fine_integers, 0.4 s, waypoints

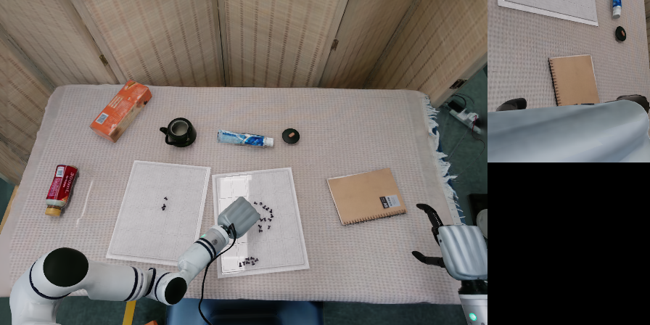R 332 -424 196, 49 42 -77, 85 -5 52, 103, tips -18 69 145, -20 159 147, -29 79 93, -42 84 75, -56 85 63. L 390 -11 36, -12 -16 -98, 70 -71 3, 9, tips 5 99 111, 25 113 140, 24 81 82, 39 86 72, 57 83 68. Camera 208 -20 875, 42 1 -91, -2 -100 -2
33212,-42444,19610,19588,21158,10409,10300,-1751,6875,14454,-1958,15926,14661,-2903,7919,9317,-4186,8413,7526,-5642,8530,6315,38977,-1119,3635,28058,11422,-2638,881,483,9946,11083,2468,11303,14039,2351,8061,8207,3914,8591,7238,5728,8302,6786

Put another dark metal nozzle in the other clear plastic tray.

33212,-42444,19610,19588,21158,10409,10300,-1739,6881,14454,-1957,15930,14660,-2894,7920,9299,-4186,8413,7526,-5642,8530,6315,38765,-1715,2035,28051,11379,-2636,344,486,9943,11093,2473,11389,14076,2350,8061,8207,3910,8593,7229,5722,8302,6775
